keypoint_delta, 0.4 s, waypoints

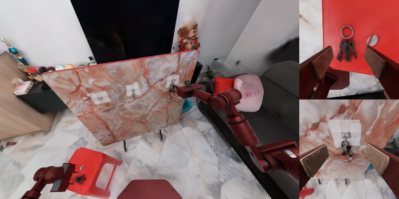R 212 456 516, -28 42 86, 95 -1 31, 64. L -537 915 50, 1 100 0, -1 0 100, 54. Base. Camera 975, 0 76 65, 100 0 0

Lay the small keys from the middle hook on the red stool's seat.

R500500500504500501496500499 L623403522450498492451491483 B500500500
